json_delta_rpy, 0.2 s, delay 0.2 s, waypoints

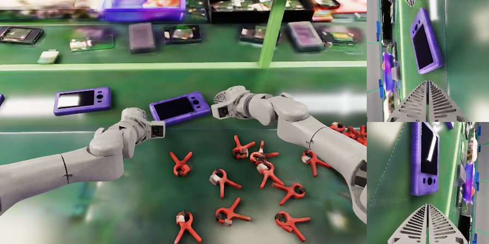R 816 -133 46, 73 31 -60, 56 22 80, 1. L 733 125 50, 80 -7 -60, -60 3 -80, 2. Camera 28 4 813, 67 -1 -75, -2 -100 0

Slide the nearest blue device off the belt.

{"right": {"position": {"x": 5.6, "y": 2.4, "z": 0.4}, "rotation": {"roll": -0.5, "pitch": -0.3, "yaw": 0.9}, "grip": 0.02}, "left": {"position": {"x": 3.3, "y": -1.6, "z": -2.6}, "rotation": {"roll": 0.9, "pitch": 0.0, "yaw": -0.5}, "grip": 0.03}}
